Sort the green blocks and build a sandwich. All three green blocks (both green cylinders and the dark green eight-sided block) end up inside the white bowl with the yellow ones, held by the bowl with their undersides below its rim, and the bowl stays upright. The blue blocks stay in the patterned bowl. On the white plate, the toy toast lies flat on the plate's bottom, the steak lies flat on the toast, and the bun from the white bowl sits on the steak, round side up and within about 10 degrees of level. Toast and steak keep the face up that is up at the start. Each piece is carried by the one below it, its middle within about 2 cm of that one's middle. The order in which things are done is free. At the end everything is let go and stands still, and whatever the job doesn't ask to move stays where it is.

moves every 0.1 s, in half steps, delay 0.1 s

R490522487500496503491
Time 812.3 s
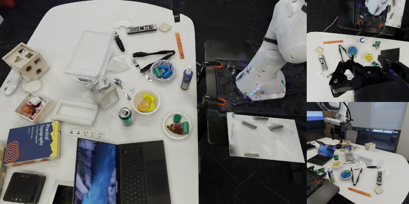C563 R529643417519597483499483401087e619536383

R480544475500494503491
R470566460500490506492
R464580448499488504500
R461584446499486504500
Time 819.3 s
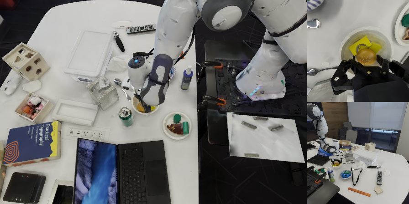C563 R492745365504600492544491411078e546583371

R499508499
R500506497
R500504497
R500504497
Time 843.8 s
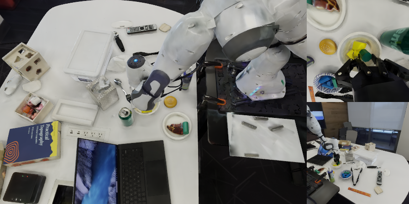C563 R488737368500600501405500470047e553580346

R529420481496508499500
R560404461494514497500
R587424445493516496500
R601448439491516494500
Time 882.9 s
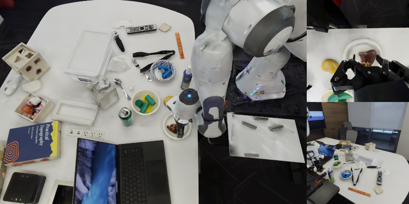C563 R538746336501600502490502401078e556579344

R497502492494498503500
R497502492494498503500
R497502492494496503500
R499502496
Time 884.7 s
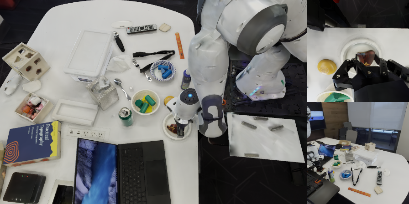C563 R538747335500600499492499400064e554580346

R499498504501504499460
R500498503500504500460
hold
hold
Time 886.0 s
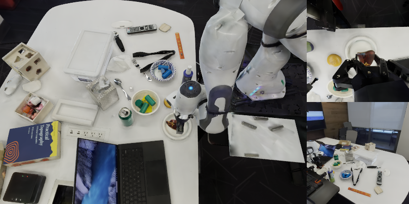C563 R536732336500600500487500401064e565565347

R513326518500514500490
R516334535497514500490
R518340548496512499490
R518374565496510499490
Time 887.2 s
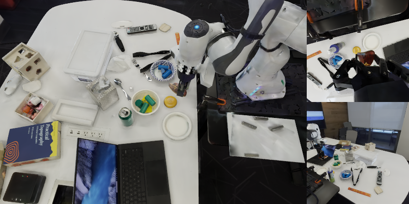C563 R537693363501600500469500405064e604537379

R482492599
R479492608500500503490
R479492611
R478492612503500503490
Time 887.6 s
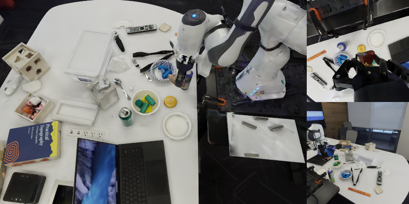C563 R536694375501600499465500406064e604537382

R476490588
R475490590503498503490
R473490597503498503490
R472492609503500503490
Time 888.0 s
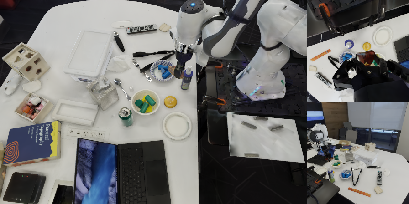C563 R536693387501600499462499407064e605537385

R472494621
R474496625506500500490
R474496628507500498490
R476496605508498500490
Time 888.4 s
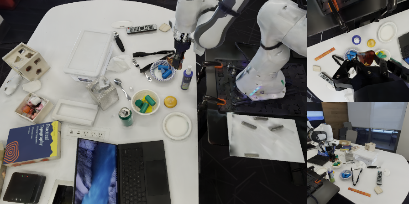C563 R535693400499600496459496409064e604537385

R476496608508498500490
R476496614508498500490
R477496622507500498490
R475496629508500497490
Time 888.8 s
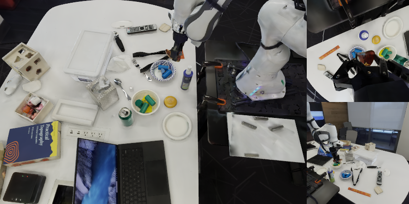C563 R534693411499600496456496410064e599538383

R474498631508500497490
R475500629508498497490
R478502604508496497490
R479504602508496497490
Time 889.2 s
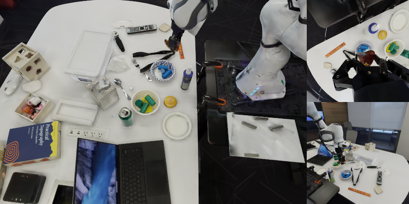C563 R532692426499600497452496412064e593540382

R478504606507498496490
R478506618506500497490
R481506601506498497490
R482508605506498497490
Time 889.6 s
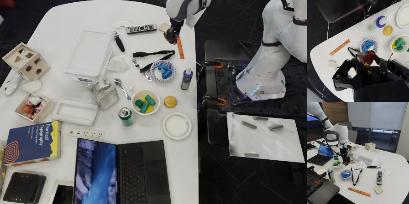C563 R531692438499600497450497414064e587543382

R481510606506498497490
R479510614506500497490
R479514622506500497490
R480516625504500496490
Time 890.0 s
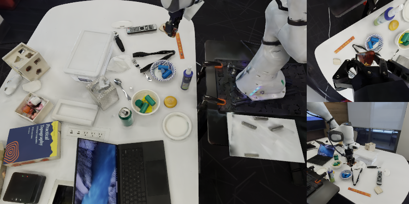C563 R530692450498600498447497416064e581546384

R481520626504500496490
R482520599504498496490
R482522599504500496490
R481526601504500496490
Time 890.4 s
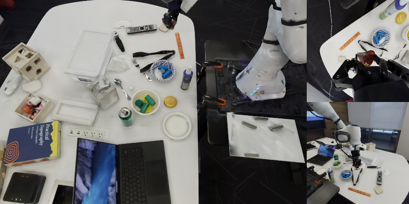C563 R529693464499600498443498418064e574550389

R481526612503502497490
R486524595
R488530599503500497490
R485534602503500497490
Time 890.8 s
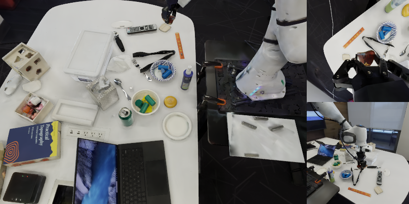C563 R528694475499600499439498421064e569556394

R482536611503502497490
R485534594
R485540596503500497490
R485546599501500499490
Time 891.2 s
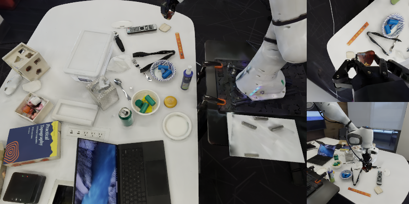C563 R527696486499600499436499423064e565561399

R483550609
R485560613501500499490
R488568613
R486576609500498497490
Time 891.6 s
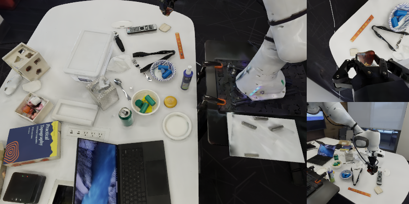C563 R526700499499600500433499426064e562569407

R486566584
R487574574500498497490
R487578562
R488580558501498499490
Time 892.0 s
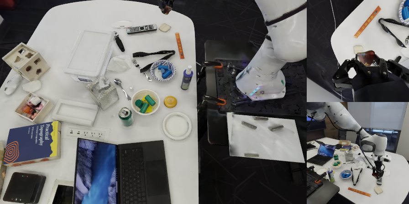C563 R525707509500600499432499427064e559578414

R491576552
R494568547501500499490
R494560538
R493554530
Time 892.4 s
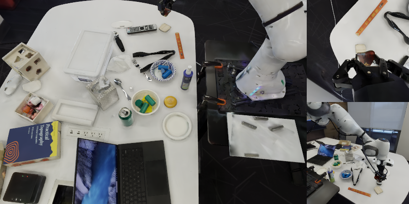C563 R524714514500600500431500427064e558586419

R495550523
R495546520500500500490
R496544518
R498544520
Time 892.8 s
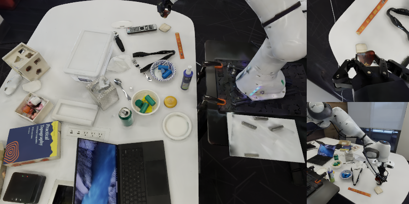C563 R524718515500600500431500428064e557590421

R499544518
R499540518500500500490
R500534517
R500530517
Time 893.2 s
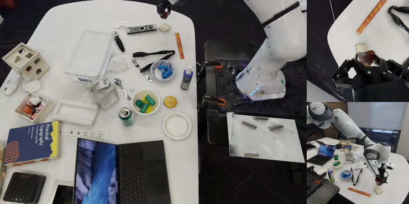C563 R524721516500600499430500428064e557592422

R499526516
R500526514
R499526513
R502524513
